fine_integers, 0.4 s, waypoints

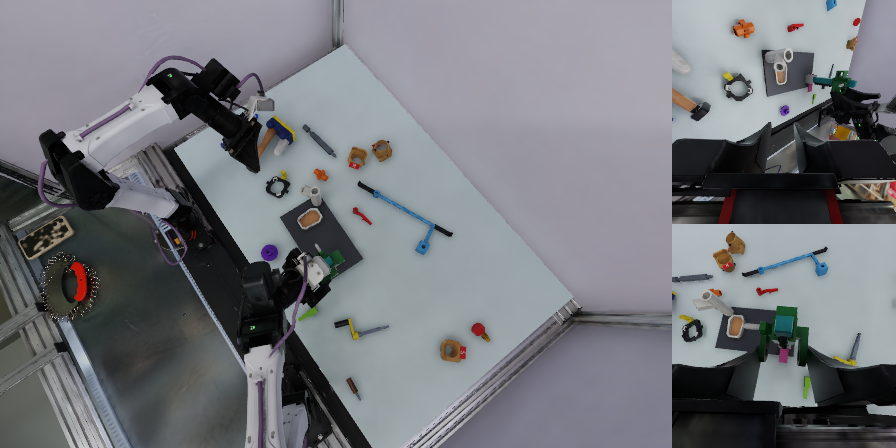R 236 -64 158, 87 8 -49, 7 -100 -3, 68. L 261 244 211, 36 -59 -72, -5 -79 62, 35. Camera 217 -169 955, 15 21 -97, 81 -59 0
23560,-6443,15790,-26549,-711,-15603,6823,26089,24380,21130,24310,904,4711,3503

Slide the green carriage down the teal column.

23636,-6327,10583,-26765,-851,-15537,2759,26101,24384,21150,24309,890,4726,3493
